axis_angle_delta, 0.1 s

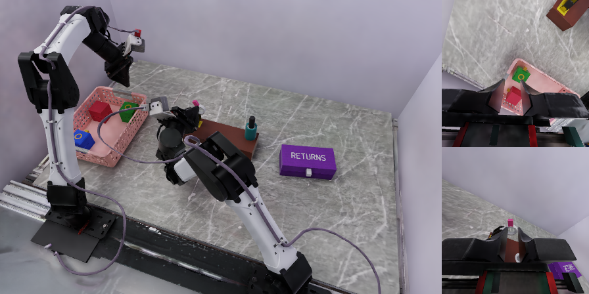R 392 106 152, 97 10 21, -3 -85 52, 24. L 449 368 161, 29 -46 -84, -85 -53 0, 39. Camera -211 -204 799, 59 21 -78, 33 -95 -1

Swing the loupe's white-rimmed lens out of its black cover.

right position: 0.3 0.5 -0.4; rotation: -0.16 -0.37 0.91 1.5; gripper: 2.4
left rotation: 0.24 -0.96 -0.10 0.1; gripper: 4.0
